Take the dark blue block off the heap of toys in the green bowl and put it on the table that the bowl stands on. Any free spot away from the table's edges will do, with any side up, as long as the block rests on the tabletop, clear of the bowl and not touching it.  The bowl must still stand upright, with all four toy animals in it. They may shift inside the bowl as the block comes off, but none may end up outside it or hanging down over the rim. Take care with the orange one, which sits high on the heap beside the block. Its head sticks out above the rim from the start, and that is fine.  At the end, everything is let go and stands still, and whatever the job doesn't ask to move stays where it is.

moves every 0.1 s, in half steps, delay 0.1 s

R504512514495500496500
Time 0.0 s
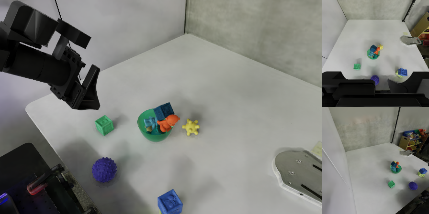C542 R457591359552568551570500428074

R508526528492498493500
R514544548485498487500
R522566557477498485500
R527580561474500482500
R524570537477502485500
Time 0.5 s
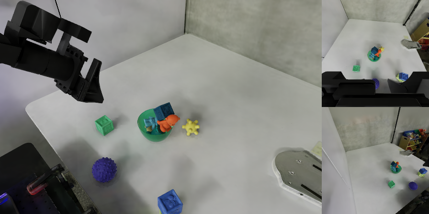C542 R458596369555567550573491432074

R527568534478504483500
R530564539477504480500
R532574552474502477500
R523568541476502484500
R526562539478502483500
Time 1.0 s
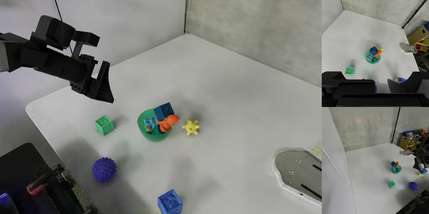C542 R461608379561568542572475436074

R531552543479502479500
R535558555479500475500
R529548549481500480500
R530548547481500480500
R535544549482500478500
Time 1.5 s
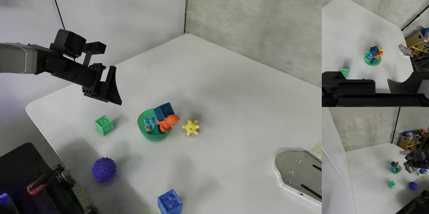C542 R464619388567566534570460441074

R540550560480500475500
R528548546481500480500
R527554542479498481500
R534552540477498478500
R543558551478498476500
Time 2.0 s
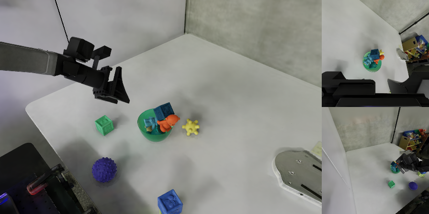C542 R470627398574561529566446447074

R532552539481500481500
R534556533479500481500
R541554531477498480500
R547552537479498481500
R540552527480498483500
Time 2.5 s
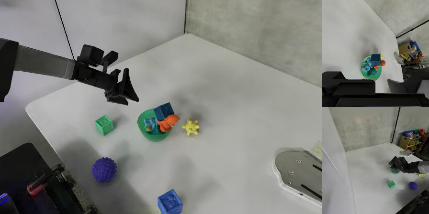C542 R477636408580555525560434455074

R536546513483500488500
R534540506488502492500
R532534506491502495500
R532534499494502498500
R529536494494502500500
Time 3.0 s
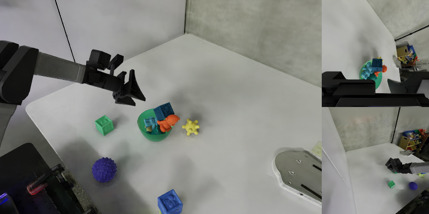C542 R482640413582552524557429458074

R523538492492502500500
R520540496491502501500
R516542496493500502500
R516540495493500502500
R515538492493500502500
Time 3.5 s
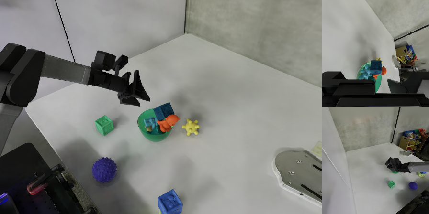C542 R486641413583551523556429458074

R511536493493500504500
R506534494493500504500
R502534494493500504500
R500536492493498504500
R499538489493498504500
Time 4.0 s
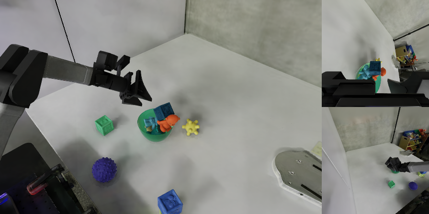C542 R487641414583550523555428457074

R499536489493500504500
R499526491494500505500
R500516494
R499504496
hold
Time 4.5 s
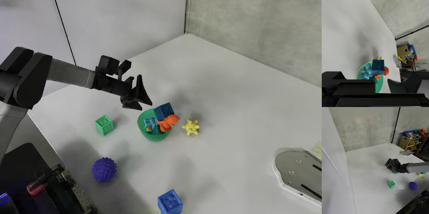C542 R487646413582553522557428460074

hold
hold
hold
hold
hold
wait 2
